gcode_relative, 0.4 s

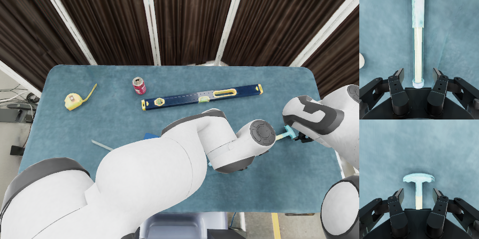R 507 -498 65, 0 1 -100, -92 -38 0, 58. L 394 -226 67, 0 0 -100, -92 -39 0, 58. Camera 251 -23 853, 35 0 -94, 3 -100 1

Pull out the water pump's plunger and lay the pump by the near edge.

T1 G91 G1 X-1.6 Y2.0 Z-33.8 A0.1 B0.1 C0.0 S43.8
T2 G91 G1 X-0.1 Y3.0 Z-33.0 A0.2 B0.0 C0.0 S49.8
